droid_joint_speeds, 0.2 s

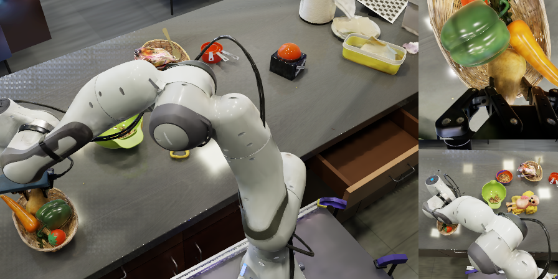R joints 39 27 8 -99 -5 126 68, 462 479 73, 0 0 -100, 34 94 0, 46. Camera -443 454 1118, 58 -35 -73, -52 -85 0

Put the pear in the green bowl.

[-0.04, 0.00, 0.01, 0.10, 0.04, -0.12, -0.06, 0.93]
